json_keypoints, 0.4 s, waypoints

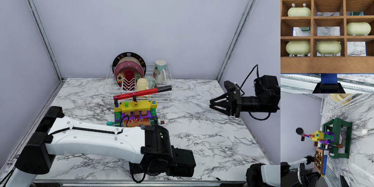R 257 -293 229, 34 88 -32, 16 -39 -91, 29. L 77 -5 129, 48 11 -87, 16 -99 -4, 22. Camera -186 11 652, 77 -1 -64, 0 -100 2
{"right": {"points": [215.7, -399.0, 267.3, 252.6, -283.3, 251.3, 260.5, -302.4, 206.8]}, "left": {"points": [19.2, -18.3, 233.4, 80.6, -25.9, 128.5, 74.0, 15.5, 130.0]}}

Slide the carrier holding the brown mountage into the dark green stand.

{"right": {"points": [215.5, -399.0, 267.1, 252.3, -283.1, 251.6, 260.3, -302.5, 206.2]}, "left": {"points": [23.7, -24.9, 226.9, 80.9, -17.0, 121.2, 77.7, 2.6, 122.8]}}
